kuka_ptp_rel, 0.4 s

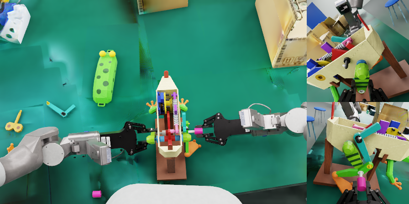R joints 65 50 -110 -69 57 -47 43, 412 -98 82, 6 97 -25, 97 0 23, 17. L joints -70 50 118 -84 -21 -46 -1, 396 41 107, 14 -97 -20, -81 1 -59, 24. Camera 7 -6 1010, 48 3 -88, -4 -100 -6

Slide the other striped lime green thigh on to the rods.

R: GRIP(0.2)
L: PTP_REL {A1 -0.05, A2 -0.42, A3 -0.16, A4 -0.45, A5 -0.11, A6 0.86, A7 0.12}
L: GRIP(11.8)
